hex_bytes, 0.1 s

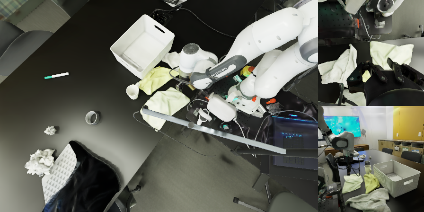R 161 993 373, 5 98 -17, -70 -8 -71, 58. Camera 1177, 0 97 24, 100 0 0

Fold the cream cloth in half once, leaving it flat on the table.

7BE91F8B08327EF7E4639
